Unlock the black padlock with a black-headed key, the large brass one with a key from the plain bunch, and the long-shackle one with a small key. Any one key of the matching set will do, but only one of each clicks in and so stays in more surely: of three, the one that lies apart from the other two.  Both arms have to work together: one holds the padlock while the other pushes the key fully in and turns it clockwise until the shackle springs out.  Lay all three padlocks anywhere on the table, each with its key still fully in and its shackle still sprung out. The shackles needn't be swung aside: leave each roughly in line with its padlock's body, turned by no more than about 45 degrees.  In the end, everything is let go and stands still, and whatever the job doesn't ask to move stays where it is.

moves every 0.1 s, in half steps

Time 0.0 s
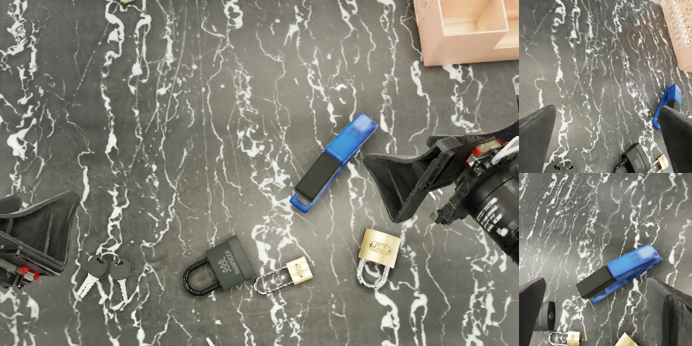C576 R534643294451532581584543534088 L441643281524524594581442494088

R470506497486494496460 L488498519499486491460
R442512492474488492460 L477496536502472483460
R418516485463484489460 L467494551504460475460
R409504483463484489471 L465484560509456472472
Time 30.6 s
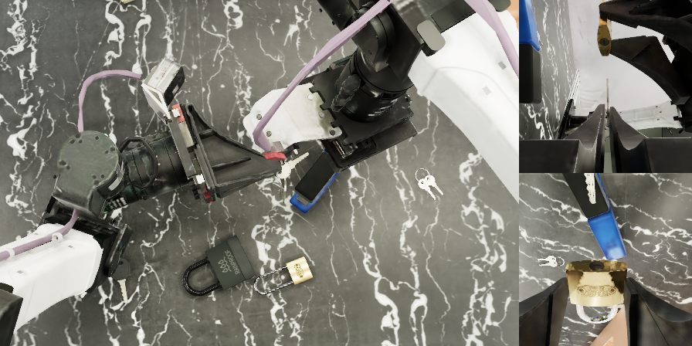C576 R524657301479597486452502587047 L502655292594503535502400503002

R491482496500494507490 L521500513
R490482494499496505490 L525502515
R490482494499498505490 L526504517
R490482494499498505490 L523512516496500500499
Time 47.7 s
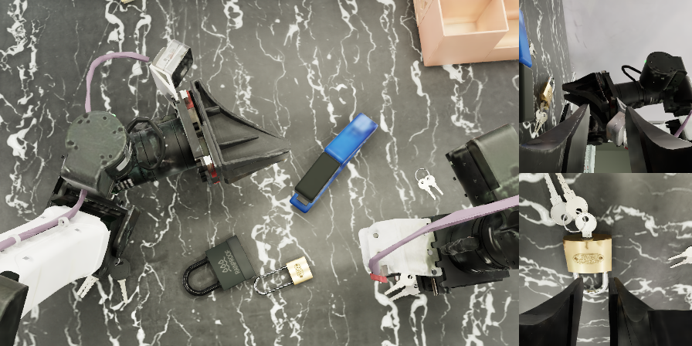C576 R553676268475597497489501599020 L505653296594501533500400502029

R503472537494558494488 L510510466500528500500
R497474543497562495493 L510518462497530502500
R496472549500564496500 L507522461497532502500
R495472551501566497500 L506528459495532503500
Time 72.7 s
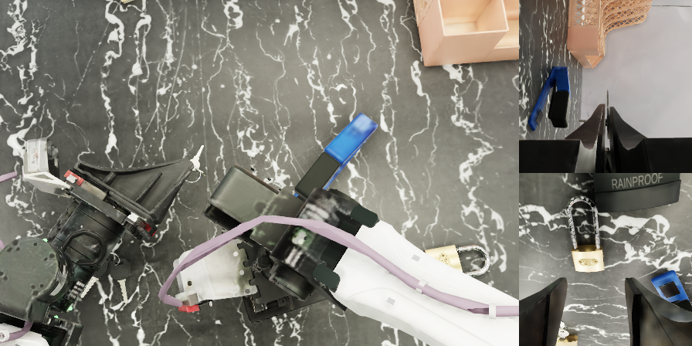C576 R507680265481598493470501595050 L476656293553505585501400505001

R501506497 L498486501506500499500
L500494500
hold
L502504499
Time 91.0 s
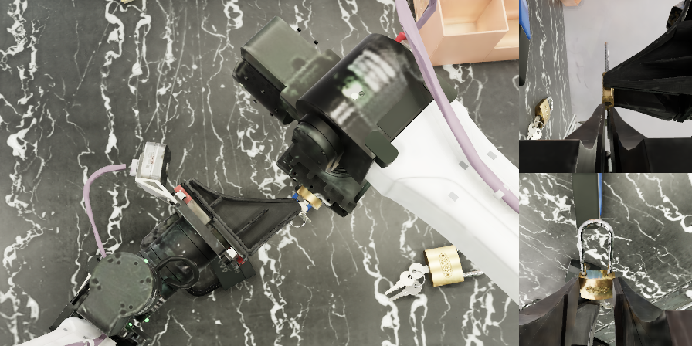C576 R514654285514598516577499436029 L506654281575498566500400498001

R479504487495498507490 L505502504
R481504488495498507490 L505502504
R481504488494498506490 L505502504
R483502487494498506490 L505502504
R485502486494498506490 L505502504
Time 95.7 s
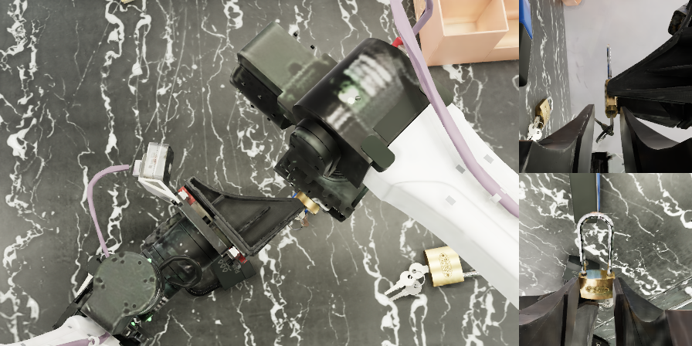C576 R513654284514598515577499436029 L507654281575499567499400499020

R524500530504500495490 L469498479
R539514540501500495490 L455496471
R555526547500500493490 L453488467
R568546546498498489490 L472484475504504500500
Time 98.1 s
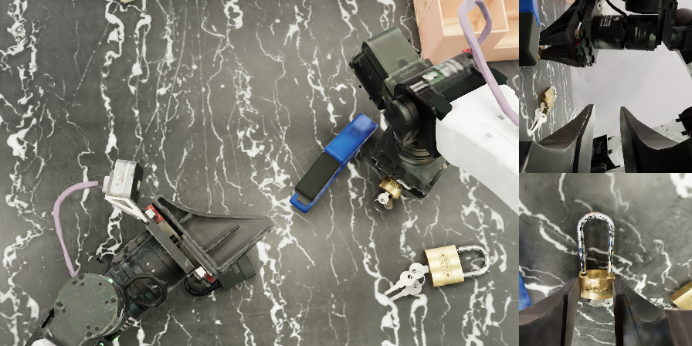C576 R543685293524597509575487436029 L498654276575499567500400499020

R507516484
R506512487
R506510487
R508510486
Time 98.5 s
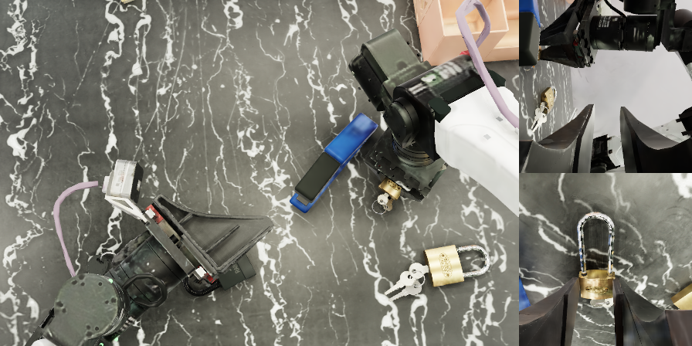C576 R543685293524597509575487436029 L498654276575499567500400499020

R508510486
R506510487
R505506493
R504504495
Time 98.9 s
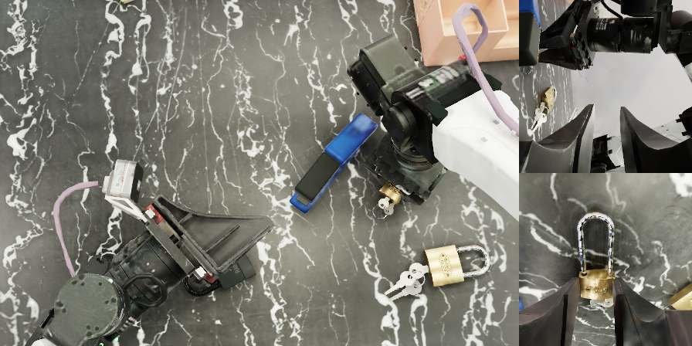C576 R543686292525596509576486436029 L498654276575499567500400499020

R504502495
R504502495
R504502495
R502502496
R502502496
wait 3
R501500497500500500515
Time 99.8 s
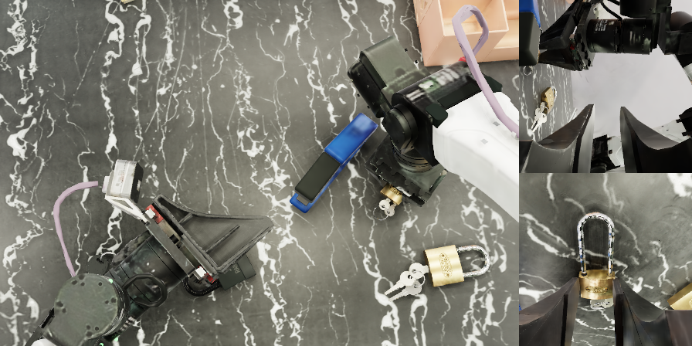C576 R544687292526596509576486436029 L498654276575499567500400499020

R501500497500500500515
R501500497500500500514
R496498505
R496498505
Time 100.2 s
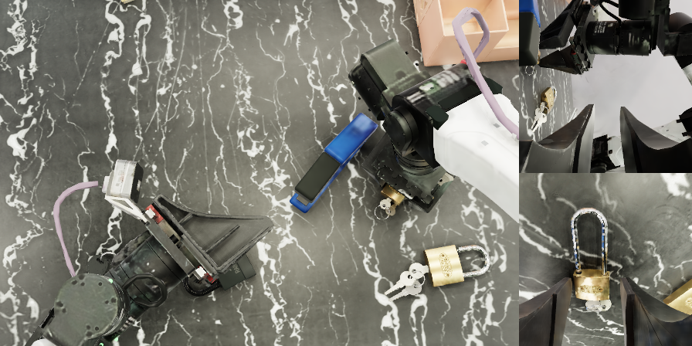C576 R545687291527596508576484436042 L498654276575499567500400499020

R496498505
R496498505
R496468505 L502502508499500503500
R496438505 L502504515498498508500
R496418505 L502504520495496512500
R484394509502492508485 L503502526495496515500
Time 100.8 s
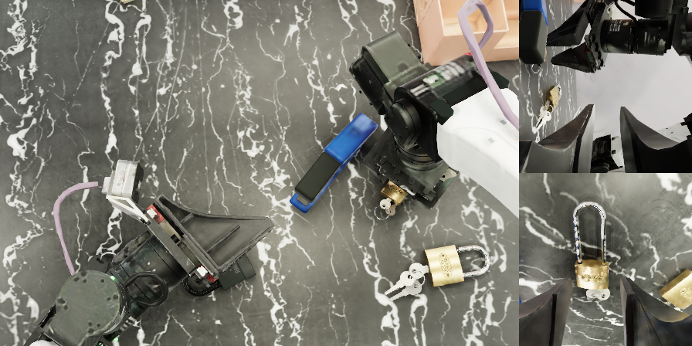C576 R544682292526596509576485436041 L499655276575503566503400501020

R477388509503482512485 L504500535496494516500
R479408500499480510489 L501506534496494516500
R468430498497468515500 L498514536493494520500
R461450497498458520500 L496518537492492523500
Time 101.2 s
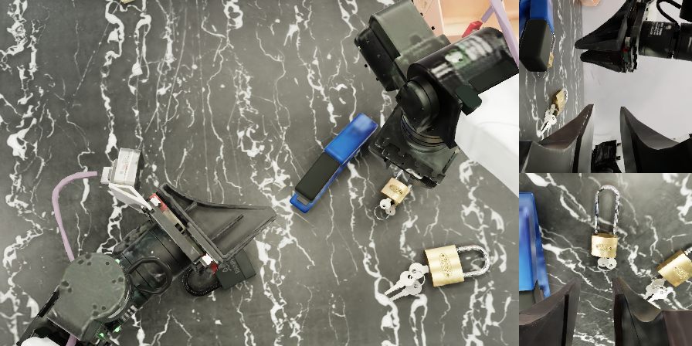C576 R541670294521597513581490442028 L499655279574510567509401504020

R451462503499450526500 L495514540491492524500
R443464513505446529500 L494512538492492526500
R436464521511442531500 L492514537492492526500
R430466527515440533500 L491518536490492527500
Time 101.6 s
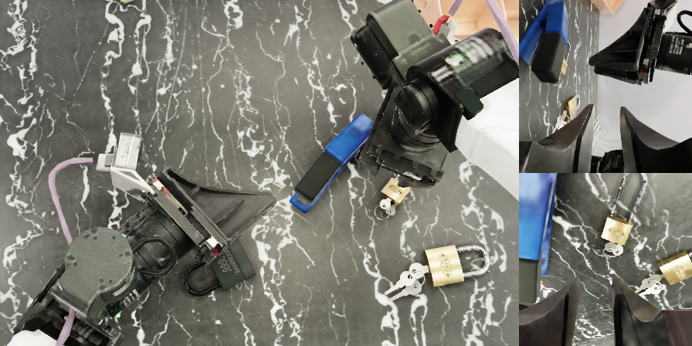C576 R536669293509599514592497462028 L499656283571519568519402508020

R429466530519440533500 L490518534490492527500
R431466533522440534500 L486518531488492528500
R433468532524440533500 L485514530490494527500
R435470528525440532500 L482514529490494527500
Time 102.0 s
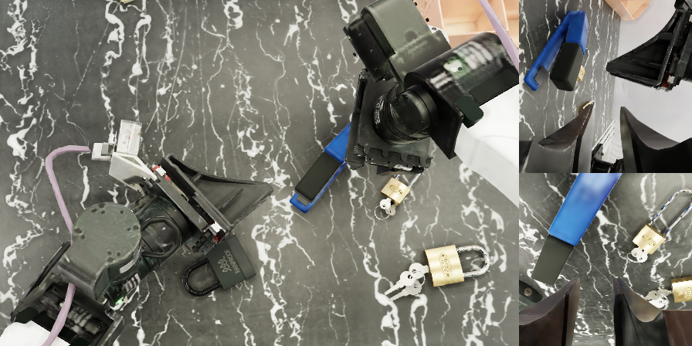C576 R529667296493598520598510486028 L497658286567530568530405513020

R438474525526438529500 L483514526490496527500
R439476519526438529500 L481514523488496528500
R439476519528438528500 L480512521488496528500
R439476522530440529500 L479510519490496527500
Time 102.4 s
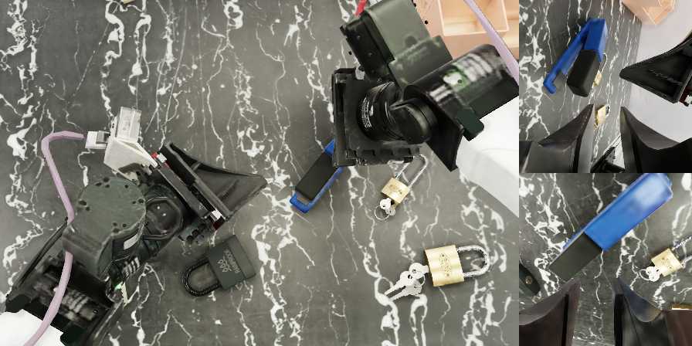C576 R523666297478594525597519512028 L495660288562541567540410519020

R439474522534440527500 L477510516490496527500
R439472522535440528500 L476510514490498527500
R439470522537440527500 L473510513490498527500
R439468522539440528500 L473506513490498527500
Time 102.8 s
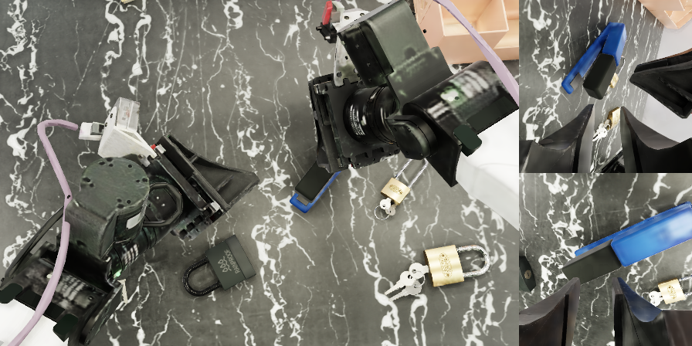C576 R517666298464589528590524537028 L493662289557552564549416524020

R440466521541440527500 L471506510490498527500
R439466519543440526500 L472506507488500528500
R439462519545442525500 L470506504488500528500
R438462517547442526500 L470506504487500526500
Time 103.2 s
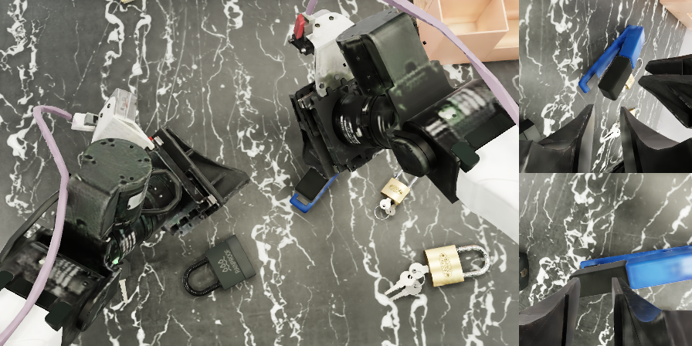C576 R512666299452582529577524560028 L490662289551561561558424527020

R440460516547442526500 L468508500487502526500
R441460514550442526500 L467510499487502526500
R442456515550444526500 L466510497487502526500
R443456513553444527500 L465512495486502527500
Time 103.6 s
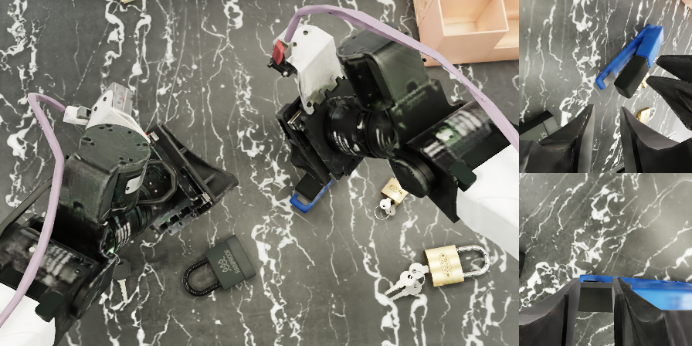C576 R508666299440574530560517578028 L486663289545569556566431530020

R442452511555446526500 L464514493486502527500
R442452508555446526500 L463514492485502525500
R441450506557446527500 L462518490483504526500
R443450505557446527500 L461518488481504527500
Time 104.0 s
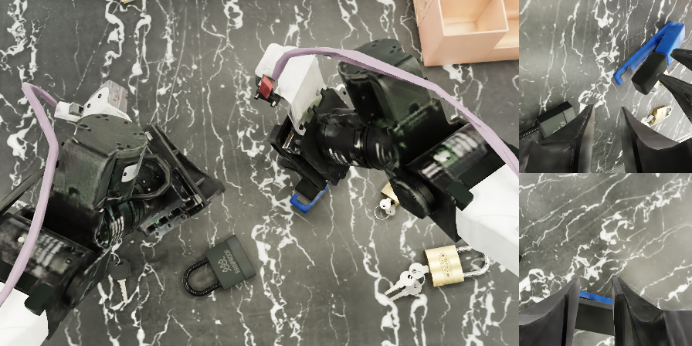C576 R503666299430565529542505591028 L482663287540576552573440533020

R446450503559448526500 L460518486481504527500
R447448501559448526500 L460524484481504527500
R448444498562448527500 L458528480478506526500
R449444495562450527500 L457530478477506527500
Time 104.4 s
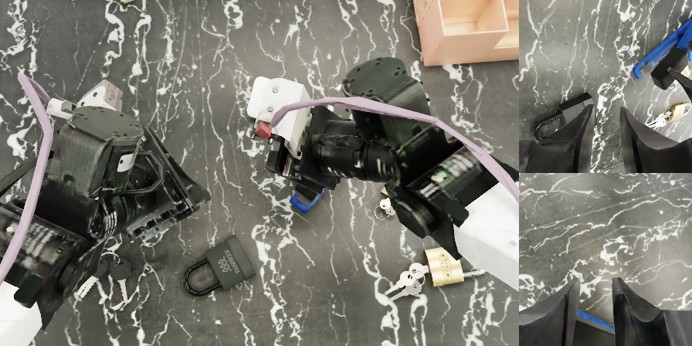C576 R499665298421555526523488597028 L478664284534582546579449534020

R451444491563450528500 L457526478478506526500
R453442490563452528500 L458522476478506526500
R454442488564452527500 L459522473477506525500
R455440487565454529500 L457522474477506525500
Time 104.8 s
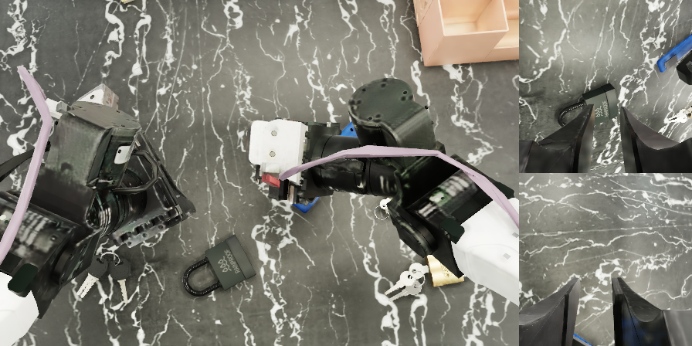C576 R496665296413545522507469595028 L474665281527588538584459534020

R457438481567454528500 L456522472476508526500
R460438479567454528500 L454522469476508526500
R463438475567456528500 L455522466475508524500
R465438472567456528500 L454522464475508524500
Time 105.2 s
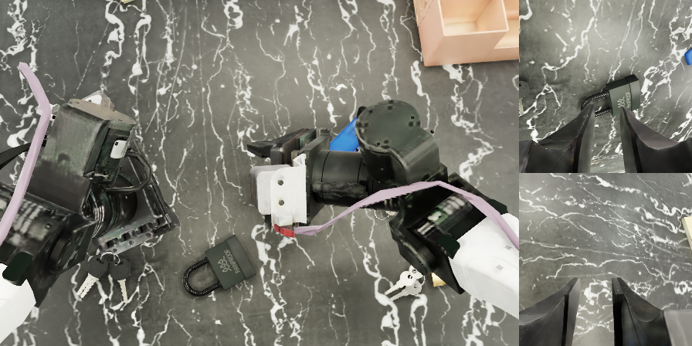C576 R493663293407534516495448585028 L469667277521593530589469534020

R469444467567458528500 L454520464475508524500
R471444466569458527500 L456518463475510524500
R473448462569460527500 L455516462474510522500
R477450460569460527500 L454516460474510522500
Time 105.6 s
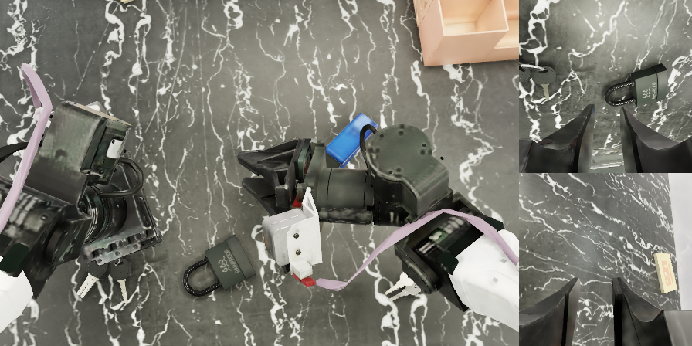C576 R491660289403524509489427568028 L464668273515596522592478532020

R479456456567462528500 L453518458474510522500
R483462454566462526500 L454518457474510522500
R485466451566464526500 L454524453474510522500
R488466447566464526500 L450530450473510521500
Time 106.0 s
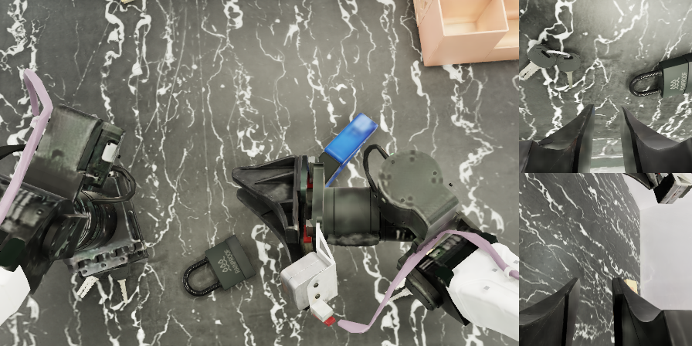C576 R490658283401514501488412546028 L460669268510599514595487529020

R490466448563468526500 L454540453476510519500
R492466451558470524500 L456550452480508517500
R495468456553474523500 L462550455483508515500
R495470468541480518500 L472534472488504512500
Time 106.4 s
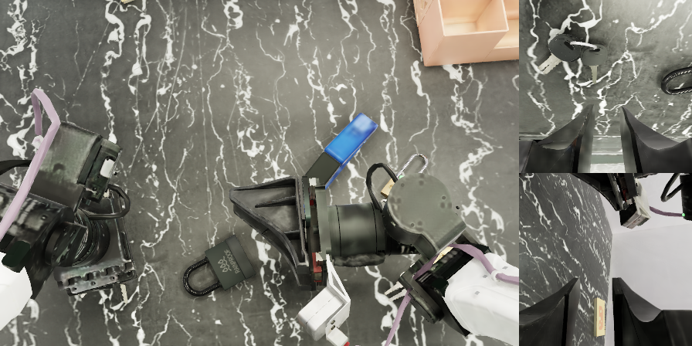C576 R489656278401507493491403524028 L455675262505600506597494525020

R497476471534482515500 L481524488495502507500
R497480471529484513500 L485520495500502504500
R499486470528484512500 L483526491
R499492470525484511500 L485526490500500504500
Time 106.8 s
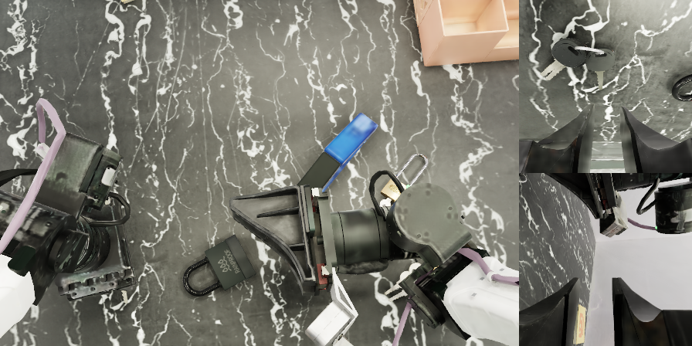C576 R489655275401504490495401513028 L454678261504600506597494524020

R500490472525484511500 L485520495
R500490472525484511500 L488518495504500502500
R499490475521486509500 L488514495
R498490480517488506500 L488510495
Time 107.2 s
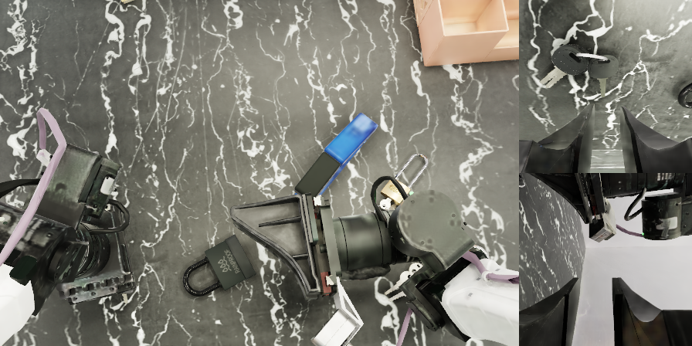C576 R490654273401502487497400506028 L454681261505600509597493524020

R498492485513490506500 L489506497
R497494488510492506500 L489504497
R497494488507492505500 L487504494
R497498488506492503500 L489504493
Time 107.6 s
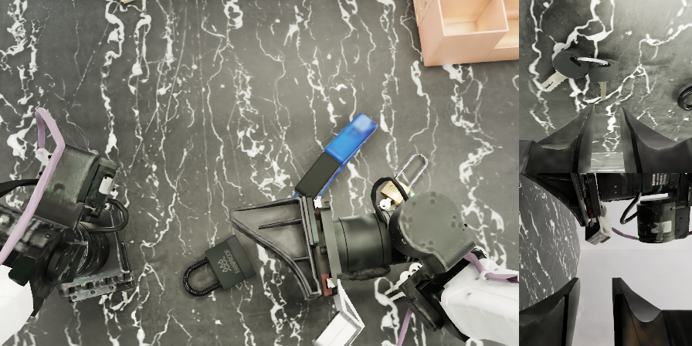C576 R489653273401501485498400503028 L454681261505599510597493524020

R498498489505494501500 L491504492
R500500493504496502500 L493502492
L496502493
L498502492
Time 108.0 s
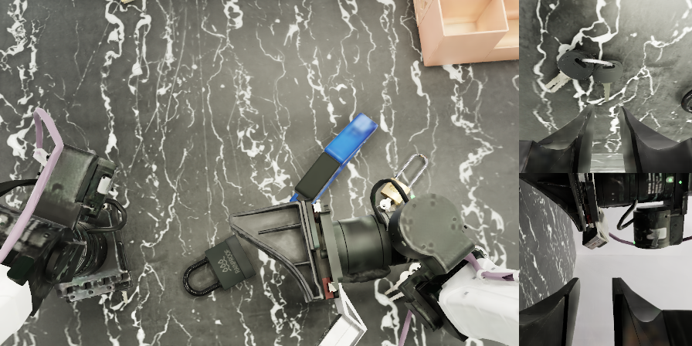C576 R489653271402500483500400501028 L453681261504599510597494524020

L499502494
L500502496
hold
hold
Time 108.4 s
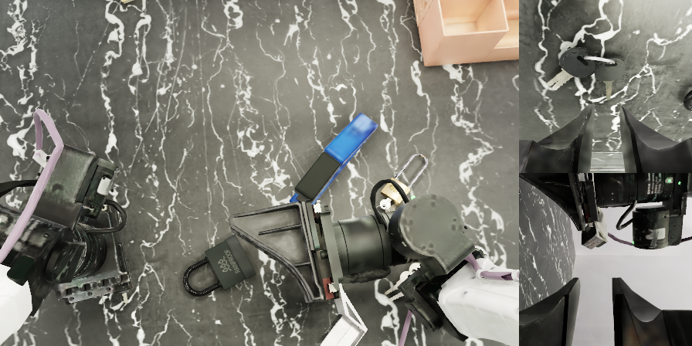C576 R489653271402500482500400500028 L453681261503600509597495524020

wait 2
L502506499498500501500
L505512497495502503500
L504514495
L504518495492502502500
L507518496492502502500
L508514498494502501500
